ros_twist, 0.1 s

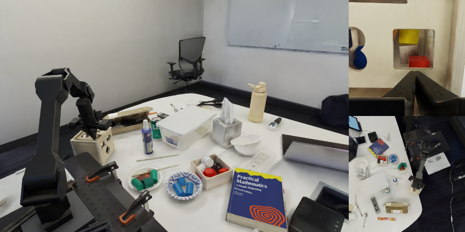R 278 383 143, 7 5 -100, 57 -82 0, 0. Camera -28 -481 644, 63 64 -44, 70 -71 -3

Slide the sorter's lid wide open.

twist: {linear: {x: 0.132, y: 0.098, z: 0.007}, angular: {x: 0.19, y: -0.18, z: 0.02}}
gripper: {position: 0.000}
